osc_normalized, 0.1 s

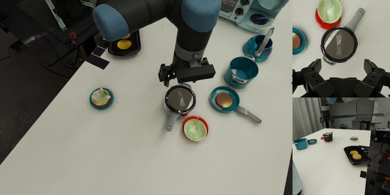R 786 -82 181, -1 0 -100, -62 -78 0, 85. Camera 930 -405 730, -31 33 -89, 75 66 -1

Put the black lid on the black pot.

[0.000, 0.000, 0.000, 0.000, 0.000, 0.000, -0.99]
